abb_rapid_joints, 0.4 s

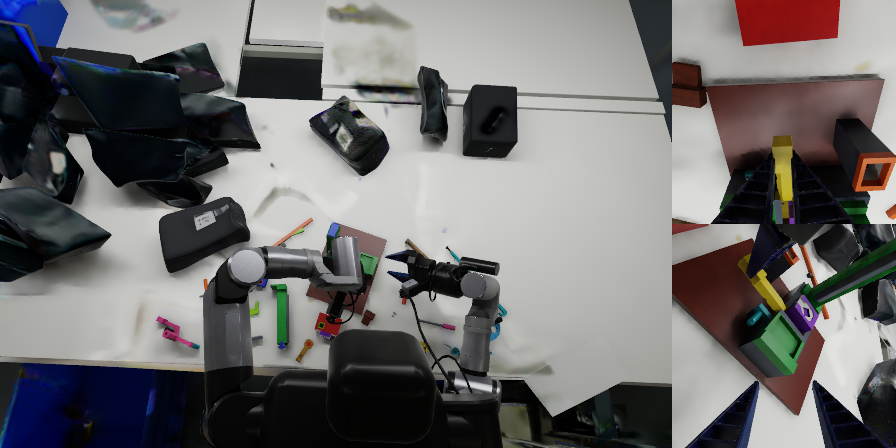R joints -19 -17 -13 -94 -69 85 146, 420 -120 89, 28 80 -52, 69 21 70, 51. L joints -96 34 -94 -92 -94 -64 26, 357 11 59, 1 0 -100, 32 95 1, 17. Camera 55 48 1298, 38 0 -93, 4 -100 2
T_ROB_R: MoveAbsJ [-19.2,-17.5,-12.7,-94.1,-69.0,84.7,145.7], vmax, fine, tool0;
T_ROB_R: g_MoveTo 51.1;
T_ROB_L: MoveAbsJ [-95.5,33.6,-94.0,-91.8,-93.7,-63.9,25.8], vmax, fine, tool0;
T_ROB_L: g_MoveTo 16.5;

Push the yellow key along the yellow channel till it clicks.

T_ROB_R: g_MoveTo 50.5;
T_ROB_L: MoveAbsJ [-95.6,32.8,-93.6,-89.8,-93.0,-64.2,27.2], vmax, fine, tool0;
T_ROB_L: g_MoveTo 0.0;
